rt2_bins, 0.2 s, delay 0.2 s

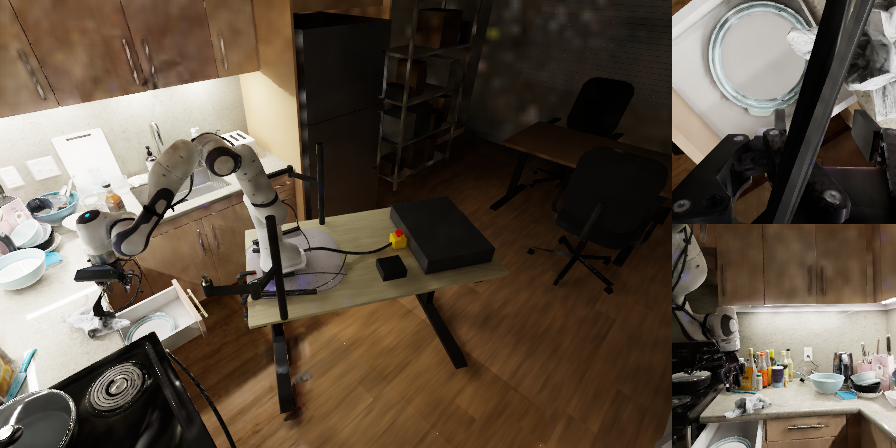R 581 190 151, 8 -2 -100, 99 -13 9, 53. Camera 6 1241 1117, -20 -78 -60, -97 25 0

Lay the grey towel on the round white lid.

0 141 128 131 127 129 125 80
